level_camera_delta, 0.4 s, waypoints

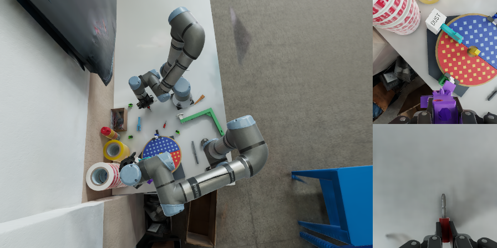R -287 1404 523, 9 99 -14, -83 0 -56, 13. L -198 1038 15, 1 100 1, 58 -1 81, 27. Camera 1429, 0 96 26, 100 0 0

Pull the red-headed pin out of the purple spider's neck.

R500506500500500500487 L499499500500500500473
